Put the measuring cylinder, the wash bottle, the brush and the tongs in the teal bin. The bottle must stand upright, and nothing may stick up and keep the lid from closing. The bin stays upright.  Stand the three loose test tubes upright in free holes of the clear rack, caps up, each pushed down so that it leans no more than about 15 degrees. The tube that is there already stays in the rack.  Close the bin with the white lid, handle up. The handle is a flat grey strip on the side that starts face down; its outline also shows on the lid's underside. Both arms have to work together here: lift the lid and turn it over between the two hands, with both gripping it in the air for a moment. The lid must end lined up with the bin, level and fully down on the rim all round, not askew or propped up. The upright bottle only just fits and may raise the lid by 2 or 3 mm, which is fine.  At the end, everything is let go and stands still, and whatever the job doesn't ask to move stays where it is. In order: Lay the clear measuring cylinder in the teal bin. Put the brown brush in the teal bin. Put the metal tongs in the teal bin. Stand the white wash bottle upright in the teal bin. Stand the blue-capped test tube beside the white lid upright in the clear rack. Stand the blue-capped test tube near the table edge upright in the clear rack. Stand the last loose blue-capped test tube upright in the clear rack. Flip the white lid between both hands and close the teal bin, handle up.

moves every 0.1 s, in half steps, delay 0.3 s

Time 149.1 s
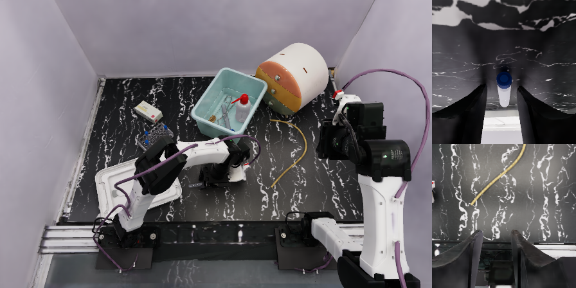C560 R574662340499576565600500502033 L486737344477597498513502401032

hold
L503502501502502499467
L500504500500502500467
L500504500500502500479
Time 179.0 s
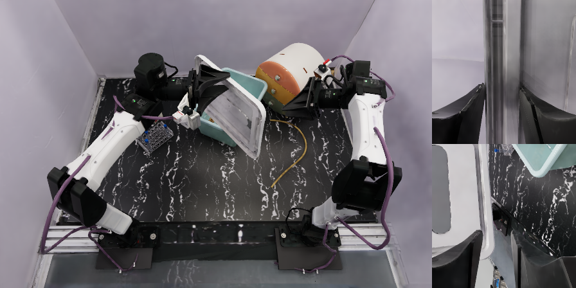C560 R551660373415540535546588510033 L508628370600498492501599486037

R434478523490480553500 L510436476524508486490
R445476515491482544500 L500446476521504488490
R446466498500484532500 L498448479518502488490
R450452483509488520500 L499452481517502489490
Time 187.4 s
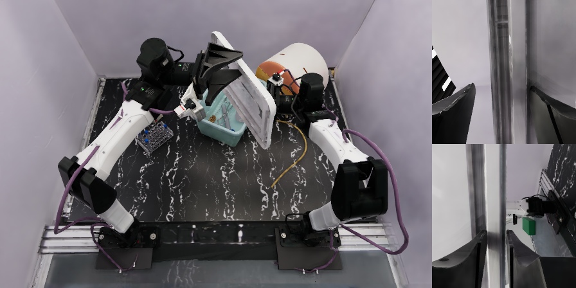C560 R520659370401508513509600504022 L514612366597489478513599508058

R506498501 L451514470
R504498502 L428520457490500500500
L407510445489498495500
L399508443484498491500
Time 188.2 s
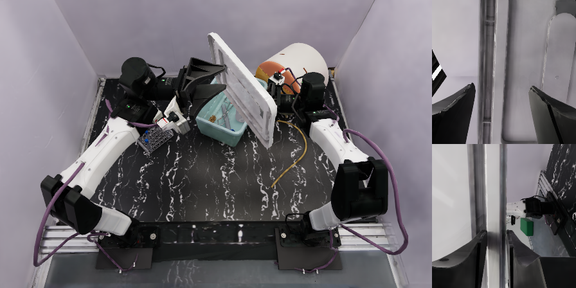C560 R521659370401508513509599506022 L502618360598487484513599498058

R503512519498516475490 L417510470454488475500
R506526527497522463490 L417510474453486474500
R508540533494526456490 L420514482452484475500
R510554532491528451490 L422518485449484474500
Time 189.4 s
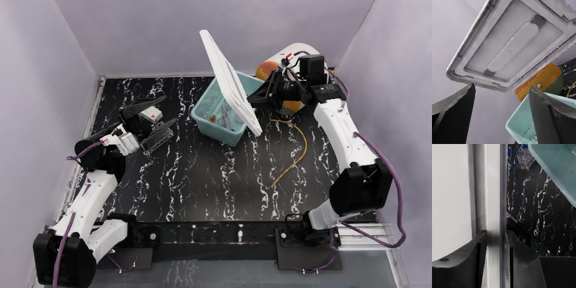C560 R523660381418543538547588503022 L469634353590464524544569442058

R515554529493526447490 L431548498437486475500
R516552530493526447490 L434552499436488473500
R517552529493526447490 L439554493437490475500
R519550528495526446490 L441560492435494476500
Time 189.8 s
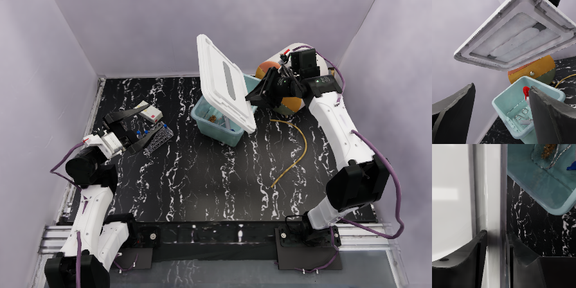C560 R524663386434559547565576496022 L458638351582462542557549434058

R522548529495528446490 L442560489435494476500
R524546528495528446490 L444560485437494478500
R524544528497528446490 L467544484454500485500
R525546526497528446490 L490530482470506491500
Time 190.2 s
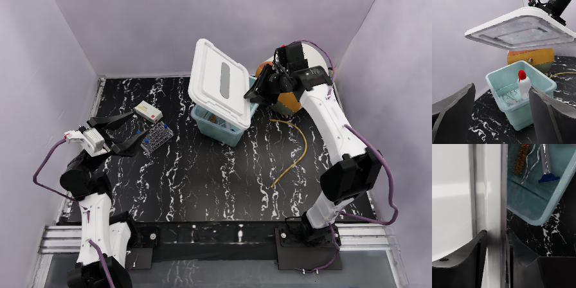C560 R525667391454571553578561487022 L447644352572466560569523431058

R525546526497530446490 L507518486485510496500
R525544526497532446490 L506516491492506498500
R529542529497534446490 L501516494493504500500
R534542528497534446490 L501516497494502502500
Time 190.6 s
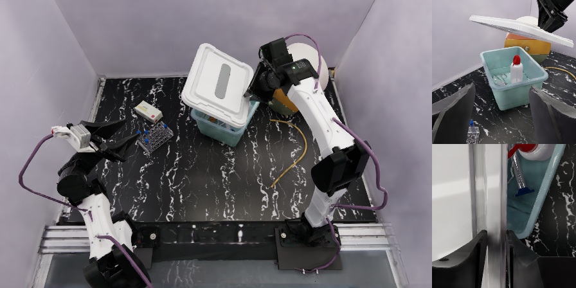C560 R525670396475578557588543479022 L440648351567473569572503431058

R541540528497534449490 L499512498
R547536526498532451490 L497508499
R550542524499530452490 L497504499
R551546521499528455490
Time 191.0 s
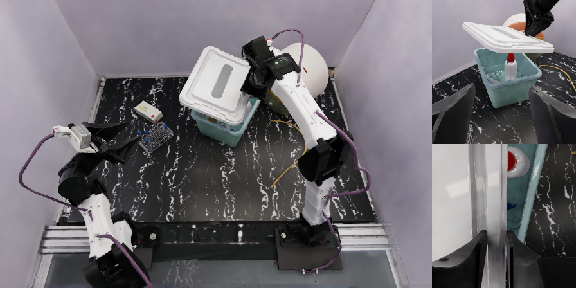C560 R526674402498581559592525469022 L441650350569475568570501429058

R540538509500520464490
R528540503500514471490
R521538498500510478490
R515542497500508483490
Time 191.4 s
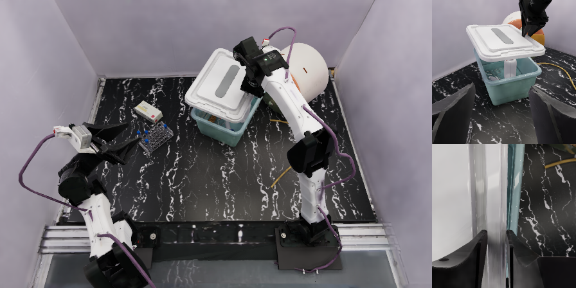C560 R531680407517580558591510459022 L441650350569476568570500429058

R511536498503508486490
R507522500507506488490
R507510500509506489490
R508504502512506489490
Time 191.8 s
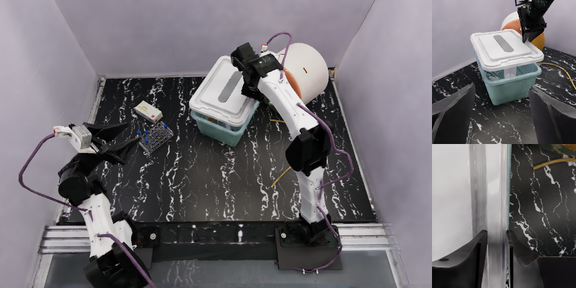C560 R533686407524581554590503457022 L441650350569476568570500429058

R511500498512506489490
R512498497512506489490
R512488497510506490490
R512480497510506490490
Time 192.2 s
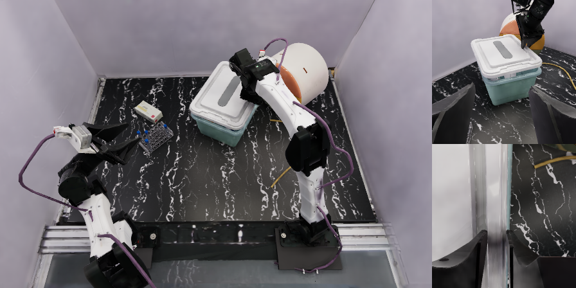C560 R533692408525581553590501456022 L441650349569476568570501429058

R512478497510506490490
R512478497510506490490
R512478497510506490490
R512478497510506490490
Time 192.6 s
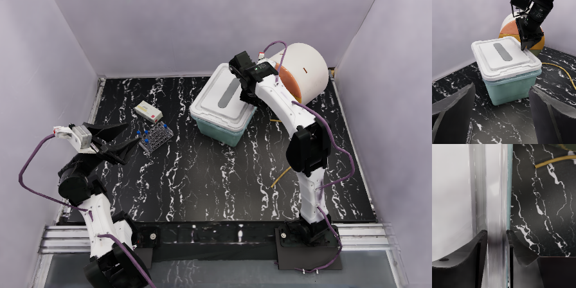C560 R533694408525581553590501456022 L441650349569476568570501429058

R512478497510506490490
R512482497509506492490
R513490498505504494490
R511500502501504494490
R509506503
R509506503
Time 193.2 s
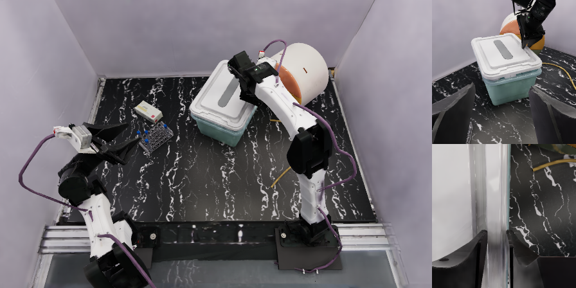C560 R533691407527578556590501455022 L441650349569476568570501429058

R509506503
R509506503
R509506503
R507506503
R506506501
R503506501
R503506501
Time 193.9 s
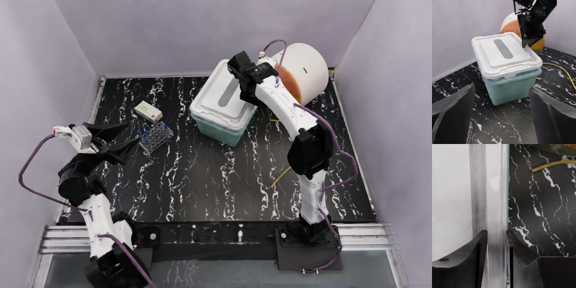C560 R533690407528577557589501455022 L441650349569476568570501429058

R501506502
R501506502
R501506502
R503506501
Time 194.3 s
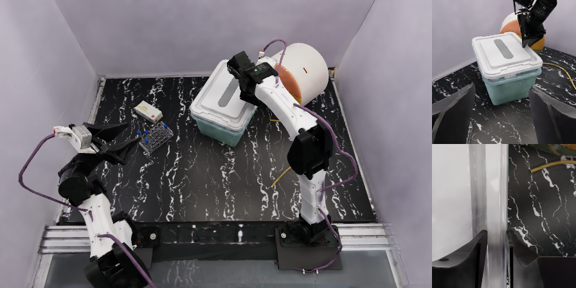C560 R533690407528577557589500455022 L441650349569476568570500429058

R502504499
R500504500
R500504500
R501510497499500503490
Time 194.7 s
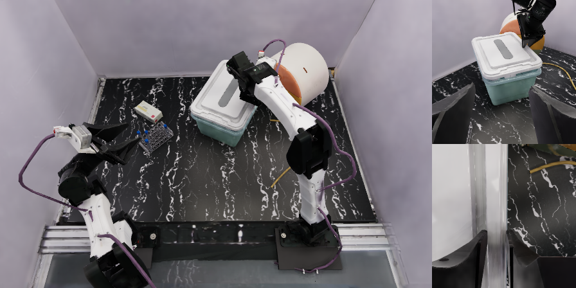C560 R533691407529577557589499455022 L441650349569476568570500429058

R499514496499500506490
R501520494498500508490
R498520494498500511490
R495514496502498513490
R495508496503498512490
R495506496503498512490
R495500496502496511490
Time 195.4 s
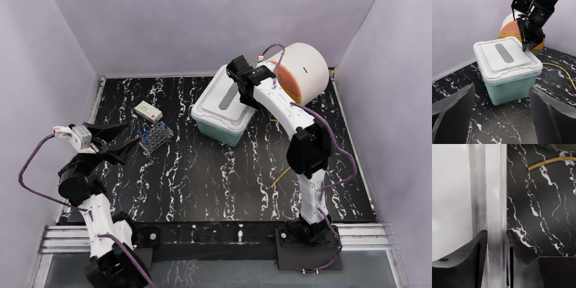C560 R534695406531578555589498454022 L441650350569476568570500429058

R497498495502496511490
R496502493501496509490
R496506493501496509490
R496506493498496508490
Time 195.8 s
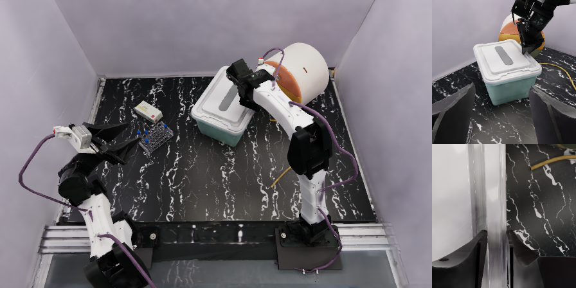C560 R533698407530578555588499453022 L441650350569476568570500429058

R496504493498496508490
R496504493498496508490
R496504493498496508490
R497504495498496508490
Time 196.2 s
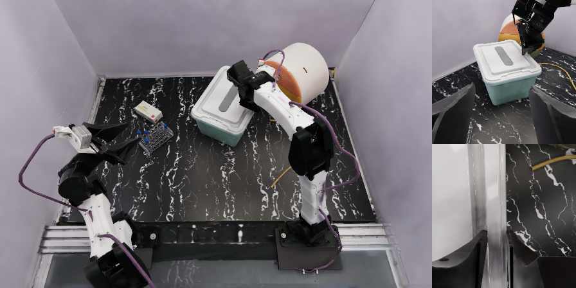C560 R533699407530577556588500453022 L441650350569476568570500429058

R497504495497496507490
R497504495497496507490
R497502495496496505490
R496502493496496505490
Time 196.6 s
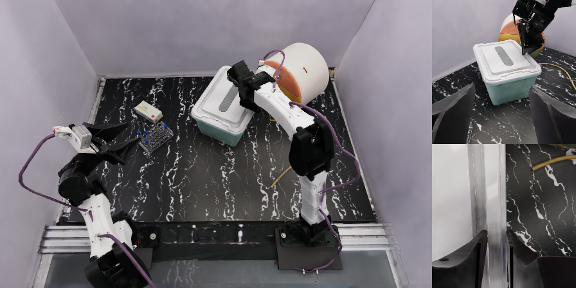C560 R533699407529577556588501453022 L441650350569476568570500429058

R496502493497496502490
R496502493
R497502495
R497502495
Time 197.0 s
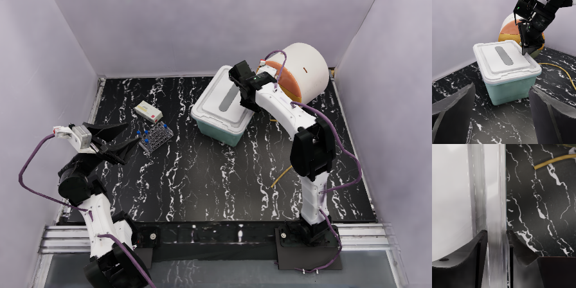C560 R534699407527578556588503453022 L441650350569476568570500429058

R497502495
R497502495
R497502495
R497502495
R497502495
R497500495
R497500495
R497502495
R497502495
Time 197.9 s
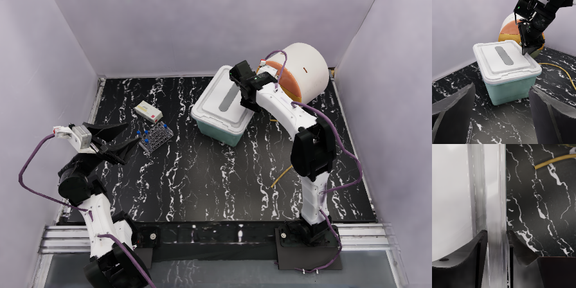C560 R534699407527578556588503453022 L441650350569476568570500429058

R498500497
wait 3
R499496498498500501514
R501492497498500501510
R501492497498500501509
R498492501
R499476503
R499460503
R503426501
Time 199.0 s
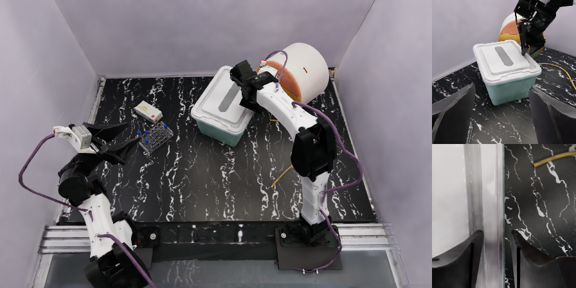C560 R534699406526579555589503454031 L441650350569476568570500429058

R504402502506502498500
R514412478505502497500
R526442456500502493500
R534476436494502492500
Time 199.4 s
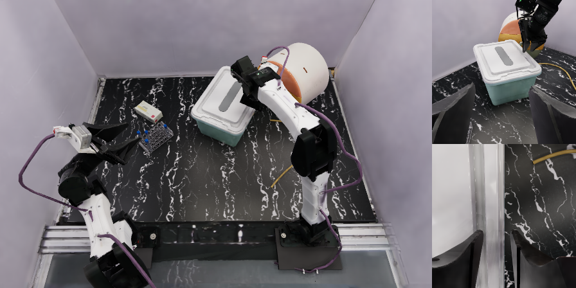C560 R533692405524580555589505454031 L441650350569476568570500429058

R525478452498502494500
R519472460505502497500
R513474469509502499500
R512488468508502497500
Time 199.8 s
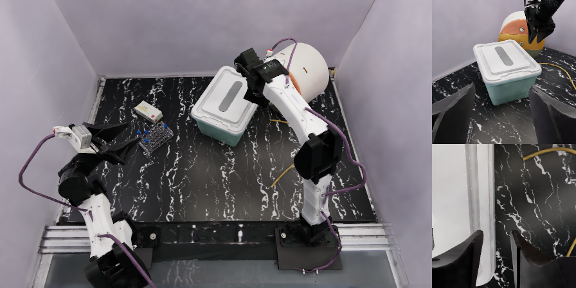C560 R536684399525581554589503454031 L441650350569476568570500429058

R508488476508502497500
R502484484511502498500
R499482491512502499500
R500486493511504498500
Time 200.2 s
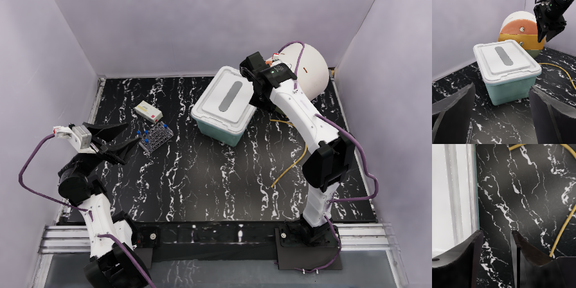C560 R540682392526581552589501454031 L441650350569476568570500429058

R501486494512504499500
R501486494512504499500
R501488494512504499500
R498486504512504499500
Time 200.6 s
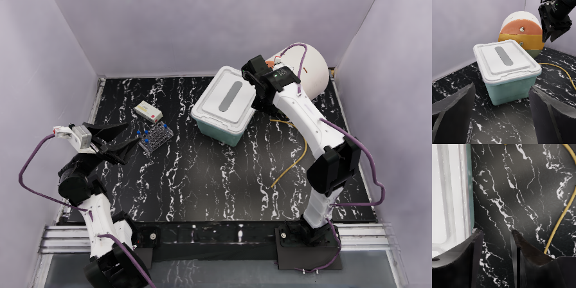C560 R541681388525581552589501455031 L441650350569476568570500429058

R494486509512504499500
R493488514512504499500
R493488514512504499500
R493488514512504499500
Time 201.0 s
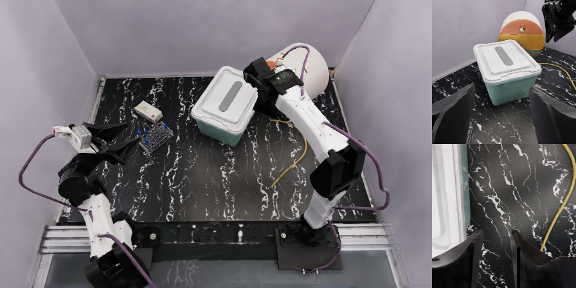C560 R542681386525581552589501455031 L441650350569476568570500429058

R493488514512504499500
R495490513512504499500
R497490514512504499500
R501492512509504499500
R503494508504504499500
R502498503
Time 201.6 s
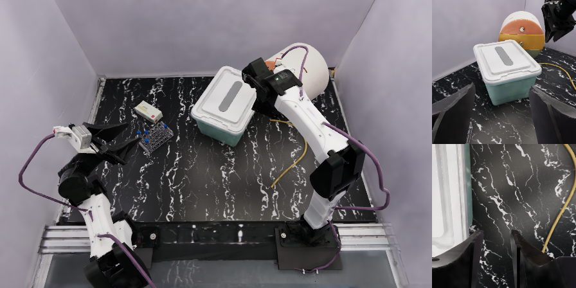C560 R541680386525580554589502455031 L441650350569476568570500429058

hold
hold
hold
hold
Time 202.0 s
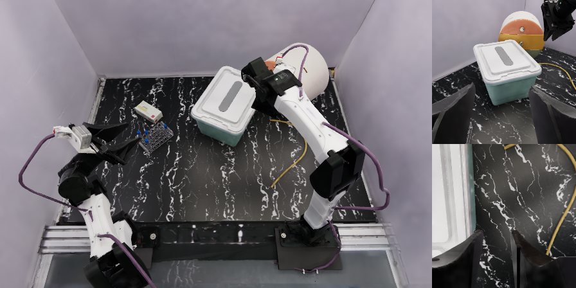C560 R541680388527578556588503453031 L441650350569476568570500429058

hold
hold
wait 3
R501504497
R501504497
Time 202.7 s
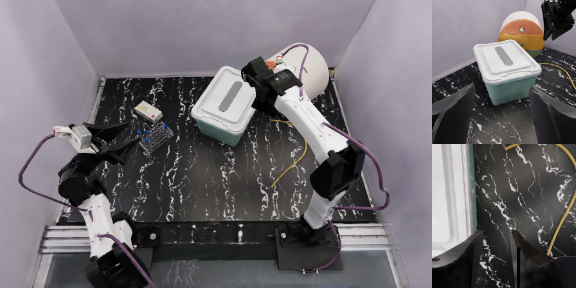C560 R541679388526578557588504453031 L441650350569476568570500429058

R501504497
R502504499
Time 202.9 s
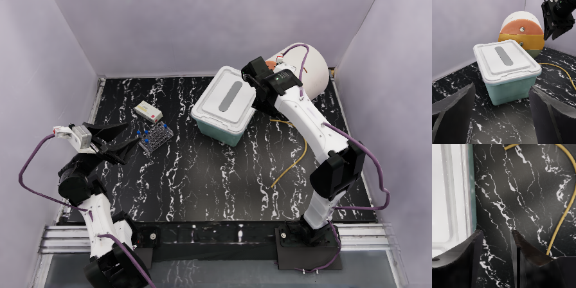C560 R541679388526578556588504453031 L441650350569476568570500429058

done
